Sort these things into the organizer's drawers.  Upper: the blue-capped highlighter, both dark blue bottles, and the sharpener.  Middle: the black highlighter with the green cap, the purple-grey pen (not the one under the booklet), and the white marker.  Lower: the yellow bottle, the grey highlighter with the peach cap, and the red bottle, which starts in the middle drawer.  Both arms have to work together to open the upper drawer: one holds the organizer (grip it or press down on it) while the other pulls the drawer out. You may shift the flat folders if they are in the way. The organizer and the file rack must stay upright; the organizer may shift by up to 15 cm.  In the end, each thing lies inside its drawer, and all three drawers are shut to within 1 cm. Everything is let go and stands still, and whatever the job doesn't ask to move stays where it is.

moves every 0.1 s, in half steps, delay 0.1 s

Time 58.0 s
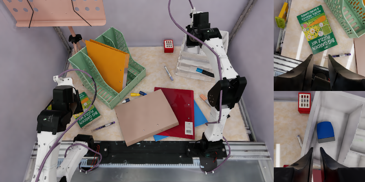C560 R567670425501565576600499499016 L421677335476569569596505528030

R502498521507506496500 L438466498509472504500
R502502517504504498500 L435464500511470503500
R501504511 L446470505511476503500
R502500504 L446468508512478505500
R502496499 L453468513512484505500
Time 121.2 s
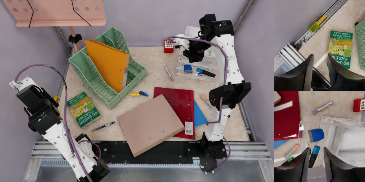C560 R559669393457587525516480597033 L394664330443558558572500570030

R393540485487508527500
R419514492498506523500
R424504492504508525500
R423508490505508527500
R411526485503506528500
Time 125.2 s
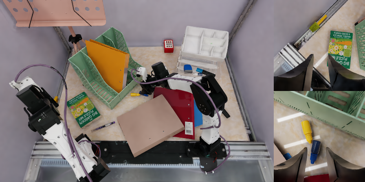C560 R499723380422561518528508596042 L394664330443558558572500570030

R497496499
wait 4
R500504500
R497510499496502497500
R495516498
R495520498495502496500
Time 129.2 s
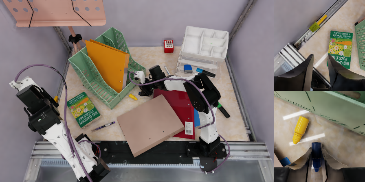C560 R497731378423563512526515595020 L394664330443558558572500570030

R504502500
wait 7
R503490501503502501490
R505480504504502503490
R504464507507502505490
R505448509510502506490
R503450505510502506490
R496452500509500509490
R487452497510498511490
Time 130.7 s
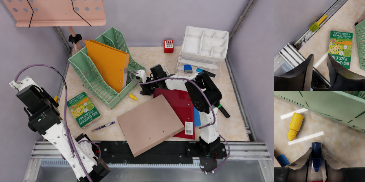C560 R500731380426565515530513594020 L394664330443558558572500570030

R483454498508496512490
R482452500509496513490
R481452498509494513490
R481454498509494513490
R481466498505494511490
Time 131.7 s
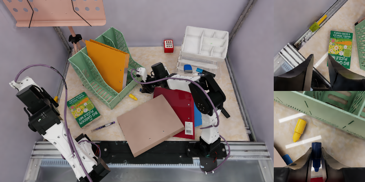C560 R499724381422560517528510595020 L394664330443558558572500570030

R497506499
R500506500
R500506500
R500506500
R500506500
R500506500
R500506500
R500506500
R500506500
R500504500
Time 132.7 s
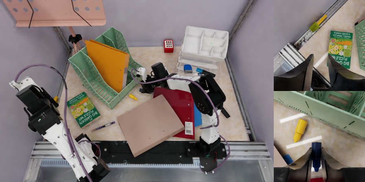C560 R499724380422560517528511595020 L394664330443558558572500570030

hold
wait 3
R511464508506502499490
R523428515510504502490
R543388523513508500490
R559348535520512499490
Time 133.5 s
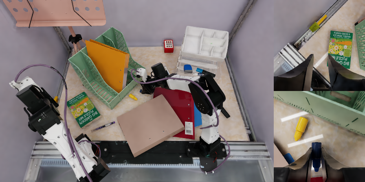C560 R500724379423562515529513595020 L394664330443558558572500570030

R549360538522510500490
R563364539521512496490
R574382530514512488490
R592384527510514484490
R604366532512514485490
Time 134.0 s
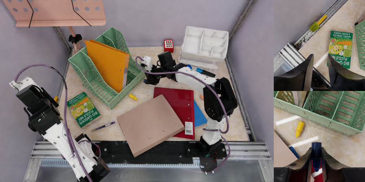C560 R507703385424560523533506594020 L394664330443558558572500570030

R611358528515512486490
R615362522515510486490
R622380514511510486490
R628394508508508485490
R628424499505504488490
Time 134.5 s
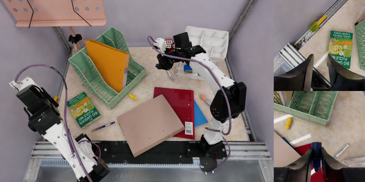C560 R524679394429562534541497591020 L394664330443558558572500570030

R620450492504500491490
R608478487500496496490
R600494484500494496490
R594494490506494499490
R592504495506494499490
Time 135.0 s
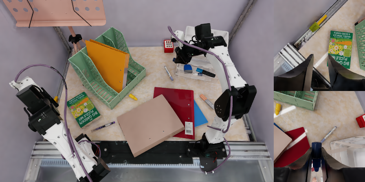C560 R546673396434565538545494589020 L394664330443558558572500570030

R563502492507492501490
R561514491504492500490
R563524492503492501490
R578536494501494502490
R564538494
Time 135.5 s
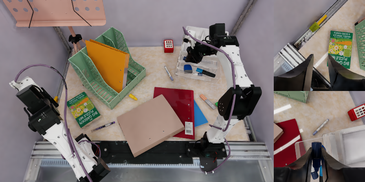C560 R560673398434563541545489589020 L394664330443558558572500570030

R554550490495496503490
R538552487493492504490
R537552488491494505490
R537546490491496505490
R522546486489496505490
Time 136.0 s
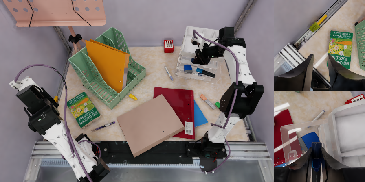C560 R571680400435563541545489588020 L394664330443558558572500570030

R507542483488494506490
R499540480486496507490
R500538482486496507490
R501536479488498506490
R501534479488498506490
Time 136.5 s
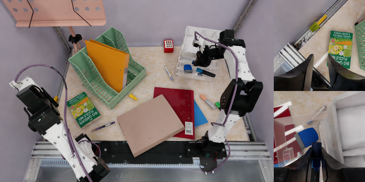C560 R573685400434565538544492589020 L394664330443558558572500570030

R501534479488498506490
R502530486488498506490
R502526486489498505490
R502522486491498505490
R502514483494498505490
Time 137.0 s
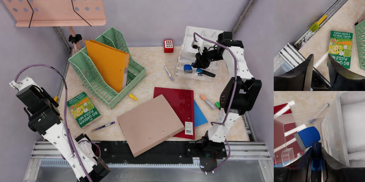C560 R572689400433566536544496590020 L394664330443558558572500570030

R502510483494498505490
R502508483494498505490
R502510481494498505490
R501510484494500505490
R500508487495500503490
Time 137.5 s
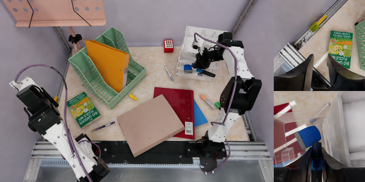C560 R573690399433565535544498590020 L394664330443558558572500570030

R498502492
R499502494
R499502494
R499502494
R500502496
R500500496
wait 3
R501500497499500498514
R501500497499500498513
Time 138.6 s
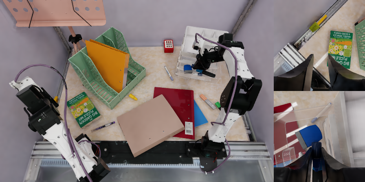C560 R573690398431564534544499590021 L394664330443558558572500570030

R502500499499500498512
R504494507
R504492512506500499500
R504492512506500499500
R504490512506500499500
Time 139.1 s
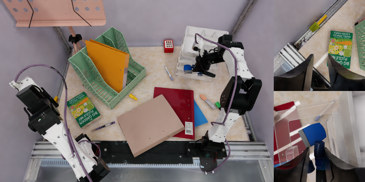C560 R572692396431566531544503590033 L394664330443558558572500570030

R501492511506500499500
R501492511506500499500
R501492511506500499500
R502492508
R501492506
R500494504
R500494504
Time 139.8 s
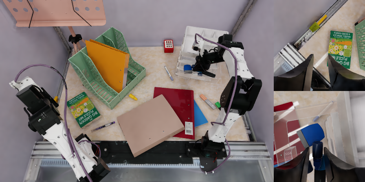C560 R573691397432565533544501590033 L394664330443558558572500570030

R501494502
R501496502
hold
hold
hold
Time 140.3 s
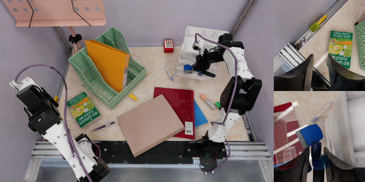C560 R573691398432565533544500590033 L394664330443558558572500570030

hold
R502472495504506500500
R504444494511510499500
R508418485513524500500
R510400477513536500500
R509408469509548504500
R507434461500554509500
R503468458493558513500
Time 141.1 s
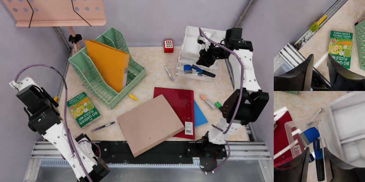C560 R574673394438560551556489582033 L394664330443558558572500570030

R503484462493560513500
R495498460497560511513
R491500460503560510513
R490510458506562508522
R493516461511564508513
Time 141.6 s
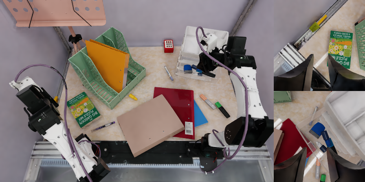C560 R572667383455558568579492560047 L394664330443558558572500570030

R499532462511566508521
R504544464511568508513
R511556469512570510521
R516562474512570510513
R525568483514572511517
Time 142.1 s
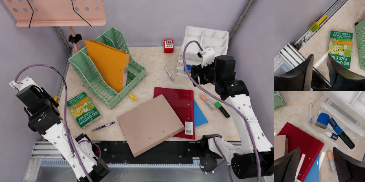C560 R568672371476552582594491533076 L394664330443558558572500570030

R529570490514572511509
R535568507517572511506
R537564519518572513500
R542558542517572511500
R543556557516572510500
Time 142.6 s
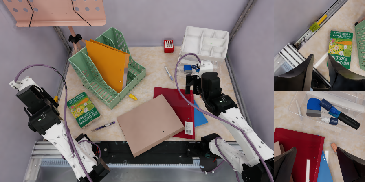C560 R569684367502548588600494501089 L394664330443558558572500570030

R538540557513556507500
R534530543512540505500
R534514548511524503500
R536498565511518503500
R540502583505514502500
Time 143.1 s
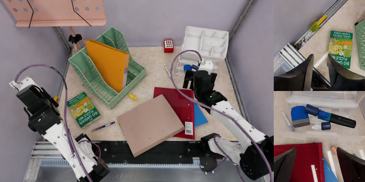C560 R574689375521544587597498477089 L394664330443558558572500570030

R532496594504508500500
R524478600510502502500
R524470603512500501500
R525468606514500502500
R526466608514500502500
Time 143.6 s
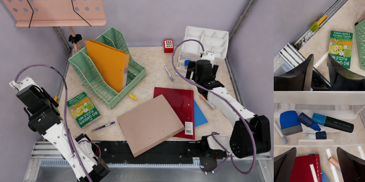C560 R580692389525548584596497473089 L394664330443558558572500570030

R524470594514500502500
R522474581513500500500
R527478574513494500500
R533482573513488500500
R539484576513484500500
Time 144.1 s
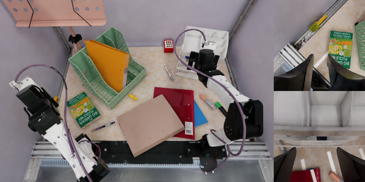C560 R583690403523548585597498474089 L394664330443558558572500570030

R540486578511480499500
R532486580511476499500
R531484586512474498500
R526486581512474498500
R521484575512476498500
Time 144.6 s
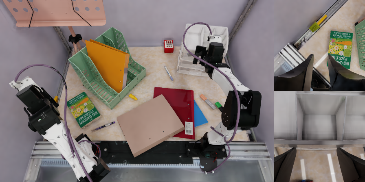C560 R591690413515548587599499484089 L394664330443558558572500570030

R516484566512478498500
R508486550512484498500
R507488544511486499500
R505490540511488499500
R506490542511488499500
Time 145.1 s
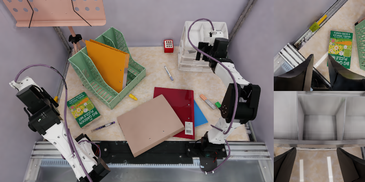C560 R594689420507547588600500492089 L394664330443558558572500570030

R506490542511488499500
R507492539510488497500
R508492541508488498500
R508492537508490498500
R505494531509492500500
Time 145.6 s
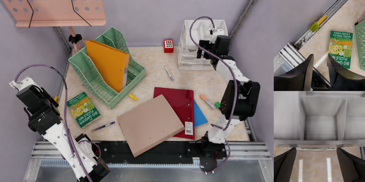C560 R595689424503547588600500497089 L394664330443558558572500570030

R504496525509494500500
R502496521508496498500
R502496521508496498500
R504496521508496498500
R502498521508496498500
R501496520508496498500
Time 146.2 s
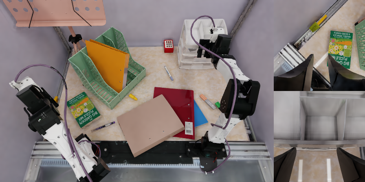C560 R595688426501546589600500499089 L394664330443558558572500570030

R501496515508498498500
R501492511506498499500
R501492506
R502492504
R501492502
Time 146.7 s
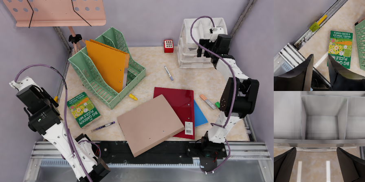C560 R595689428500544590600500501089 L394664330443558558572500570030

R501494502
R501494502
R501494502
R501494502
R501494502
R501494502
R500494500
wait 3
R502502477
R501506454500504500500
R499524433504504500500
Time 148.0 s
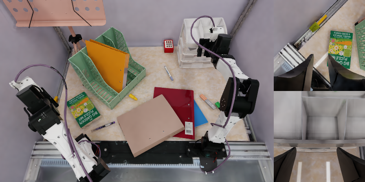C560 R595688428499543590600500501089 L394664330443558558572500570030

R497544411507504501500
R499556415505506502500
R497576429508506503474
R495588446508504503474
R493592452509504504480
